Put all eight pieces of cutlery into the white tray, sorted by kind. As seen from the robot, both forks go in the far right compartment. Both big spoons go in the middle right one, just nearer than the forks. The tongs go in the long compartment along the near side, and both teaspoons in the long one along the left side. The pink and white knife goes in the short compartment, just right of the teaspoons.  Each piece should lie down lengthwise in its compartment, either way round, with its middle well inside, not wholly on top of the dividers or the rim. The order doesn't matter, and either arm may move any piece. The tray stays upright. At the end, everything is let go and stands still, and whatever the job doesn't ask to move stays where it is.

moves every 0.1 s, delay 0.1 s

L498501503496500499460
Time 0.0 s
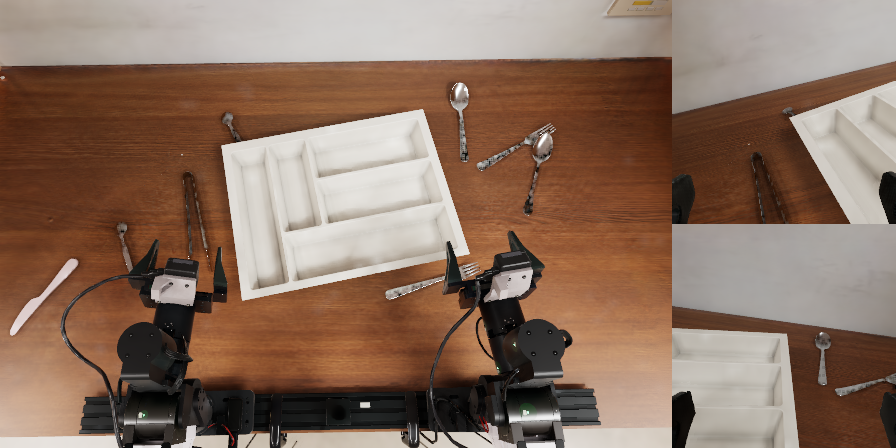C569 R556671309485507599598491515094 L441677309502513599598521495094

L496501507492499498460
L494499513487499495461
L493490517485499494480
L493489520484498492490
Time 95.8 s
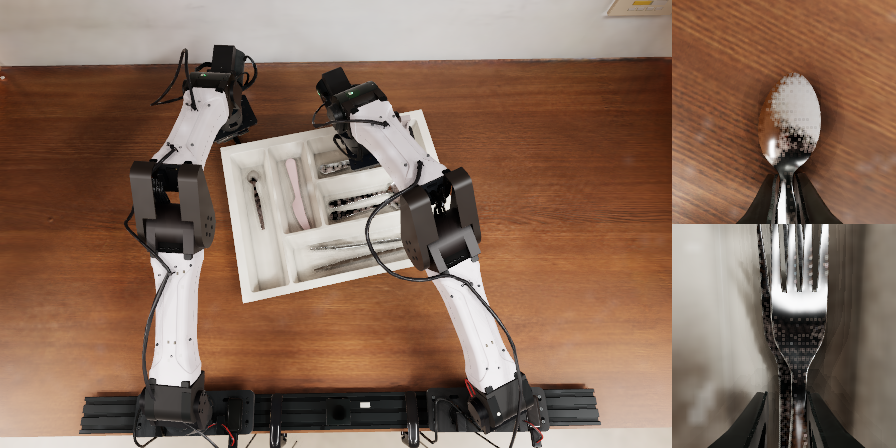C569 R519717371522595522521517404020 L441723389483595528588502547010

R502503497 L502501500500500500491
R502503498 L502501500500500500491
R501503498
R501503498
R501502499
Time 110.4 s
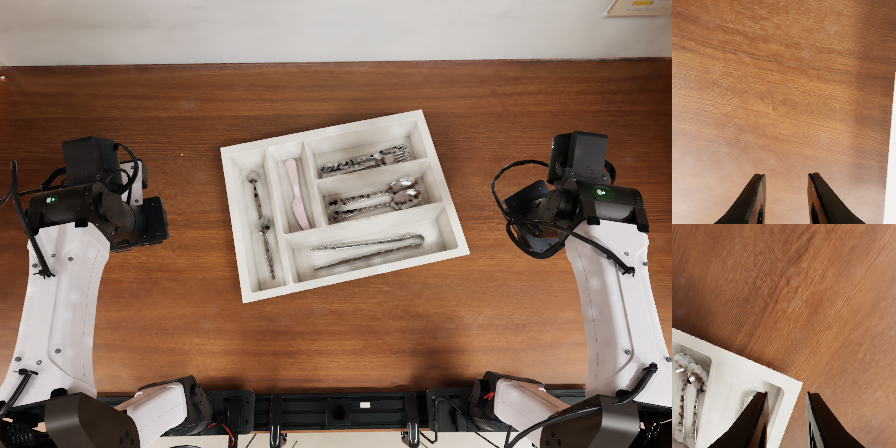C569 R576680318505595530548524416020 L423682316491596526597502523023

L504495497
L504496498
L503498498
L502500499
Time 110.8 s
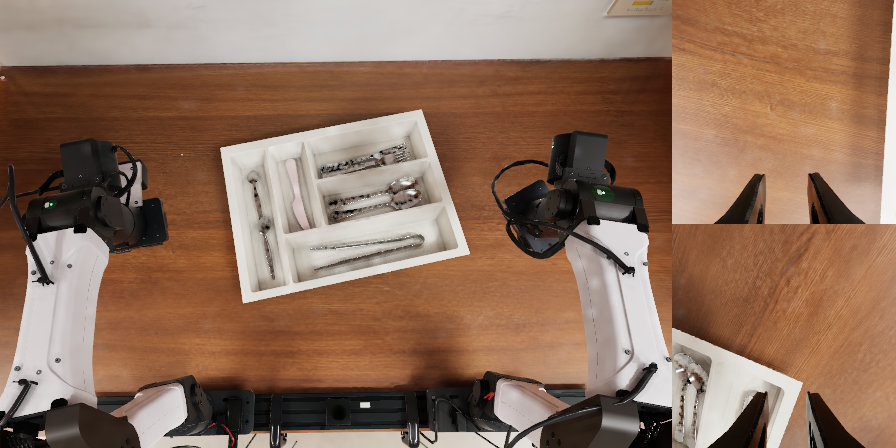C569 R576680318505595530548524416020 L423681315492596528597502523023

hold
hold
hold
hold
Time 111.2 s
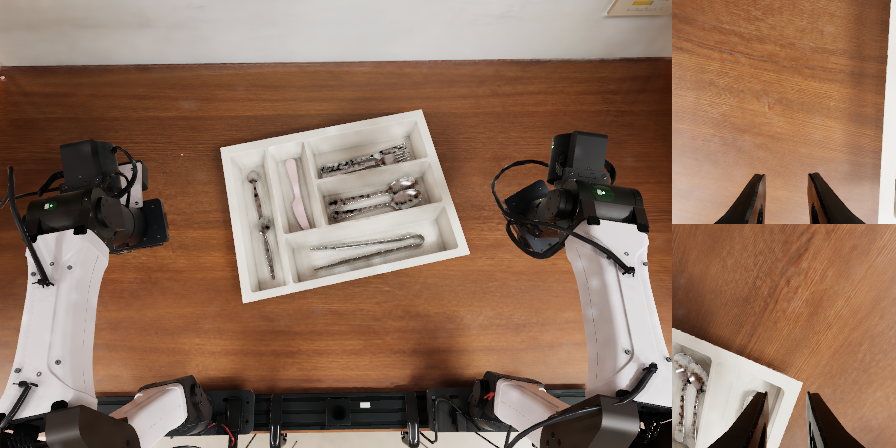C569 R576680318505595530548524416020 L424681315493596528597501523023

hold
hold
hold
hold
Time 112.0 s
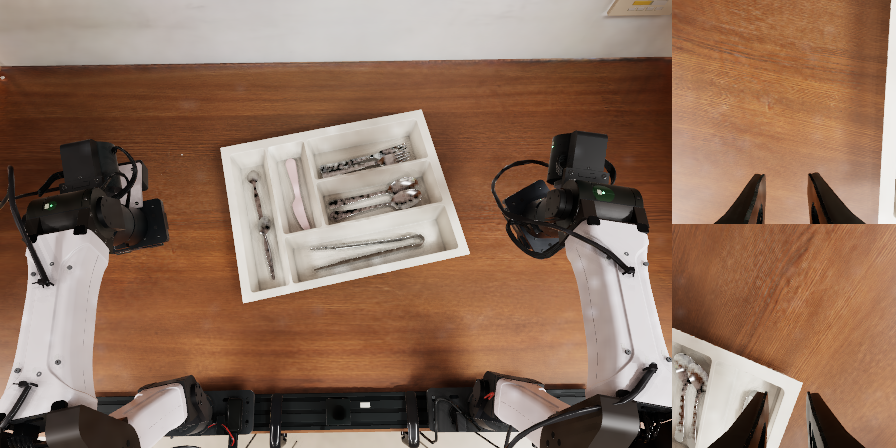C569 R576680318505595530548524416020 L424681315493596528597501522023

hold
hold
hold
hold
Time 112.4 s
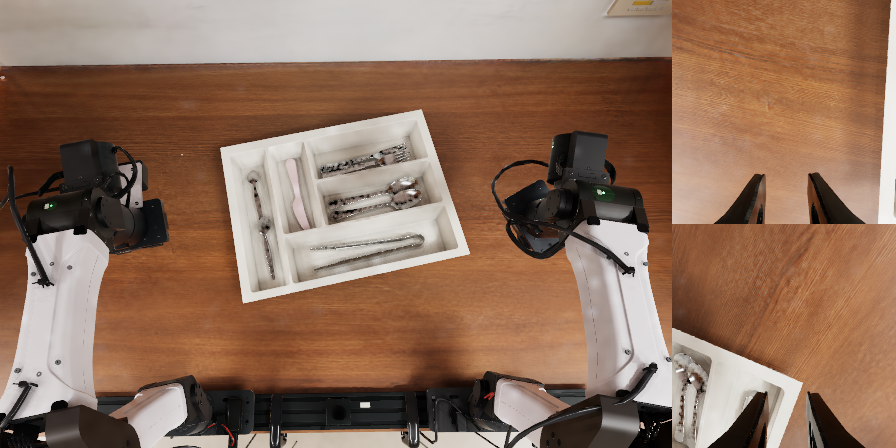C569 R576680318505595530548524416020 L424681315493596528597501522023

done
